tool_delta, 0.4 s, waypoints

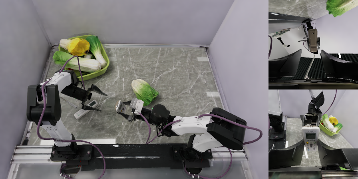R -41 767 359, -95 -5 32, 32 -26 91, 49. L -139 784 394, 89 40 -21, 35 -31 89, 77. Camera 969, 2 86 51, 100 -3 0

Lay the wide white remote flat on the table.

R536502517507517489489 L477511507491484504501
